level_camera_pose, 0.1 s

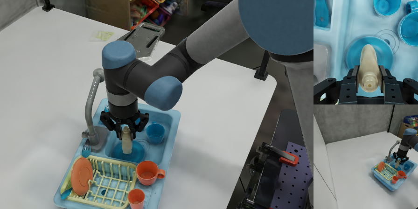R -87 750 591, 0 100 0, 100 0 -5, 25. Camera 887, 0 73 69, 100 0 0
R478688398500600500600500495025

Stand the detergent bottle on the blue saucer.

R479689397500600500600500495000
